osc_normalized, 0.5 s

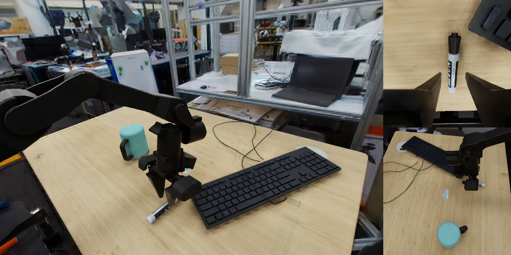R 424 -45 37, -24 3 -97, -10 -99 0, 39. Camera 212 -351 430, 66 59 -47, 63 -77 -9

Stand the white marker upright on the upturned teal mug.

[-0.009, -0.003, -0.049, 0.000, 0.000, 0.000, 0.09]
